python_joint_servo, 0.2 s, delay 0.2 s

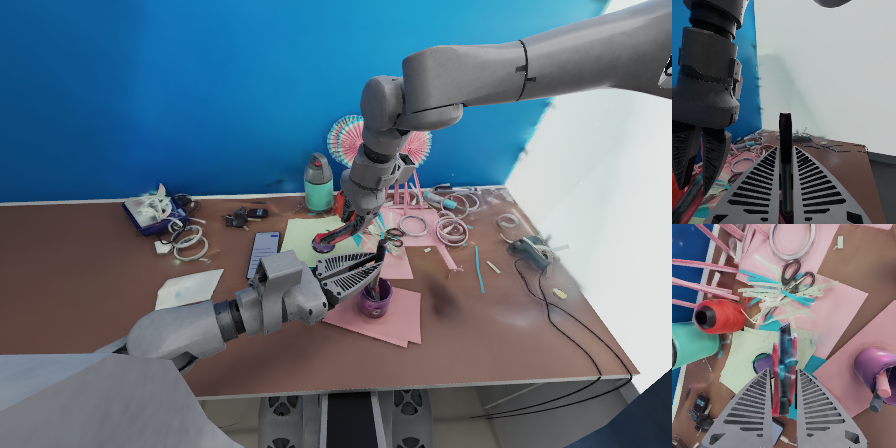R joints 26 -36 -108 -120 -155 53 -46, 332 -10 137, 18 16 -97, -88 -42 -23, 33. L joints 114 48 6 -136 -24 -4 -25, 169 -40 211, 46 -88 -12, -88 -47 0, 14. Base. Head 0 47. Camera -114 26 627, 68 0 -74, 0 -100 0
right.servo_j([0.461, -0.621, -1.884, -2.098, -2.707, 0.921, -0.802])
right.gripper.move(0.033)
left.servo_j([1.992, 0.841, 0.107, -2.373, -0.426, -0.069, -0.442])
left.gripper.move(0.014)
base.move(0.000, 0.000, 0.000)
head.move(0.000, 0.829)

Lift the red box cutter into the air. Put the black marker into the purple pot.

right.gripper.move(0.000)
left.servo_j([1.963, 0.794, 0.185, -2.242, -0.355, -0.196, -0.463])
left.gripper.move(0.011)
head.move(0.000, 0.826)
